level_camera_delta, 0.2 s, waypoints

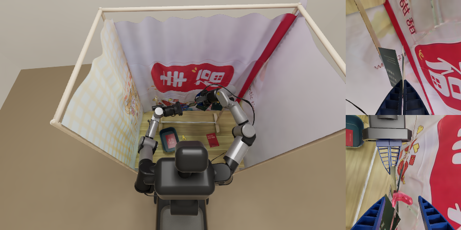R 177 1003 671, -51 79 34, -21 -50 84, 50. L 109 1122 687, 91 20 36, -29 -32 90, 2. Camera 1456, -2 88 47, 100 2 0

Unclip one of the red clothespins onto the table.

R497508503500500500501 L500500500500500500499
